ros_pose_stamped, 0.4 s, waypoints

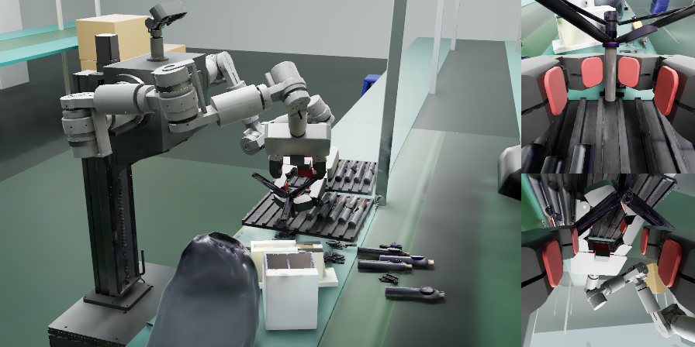R 445 27 211, -20 72 -67, -97 -26 1, 106. L 426 22 90, -1 -92 -40, -100 3 -5, 2. Camera 935 -1681 852, -32 88 -34, 94 34 0
right_pose: {position: {x: 0.4452, y: 0.0273, z: 0.2110}, orientation: {x: -0.723, y: 0.557, z: 0.326, w: 0.245}}
right_gripper: {position: 0.1060}
left_pose: {position: {x: 0.4265, y: 0.0216, z: 0.0905}, orientation: {x: 0.570, y: -0.610, z: 0.397, w: 0.381}}
left_gripper: {position: 0.0023}

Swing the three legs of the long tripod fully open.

right_pose: {position: {x: 0.4483, y: 0.0295, z: 0.2072}, orientation: {x: -0.726, y: 0.565, z: 0.313, w: 0.236}}
left_pose: {position: {x: 0.4267, y: 0.0209, z: 0.0939}, orientation: {x: 0.568, y: -0.610, z: 0.399, w: 0.382}}
left_gripper: {position: 0.0000}
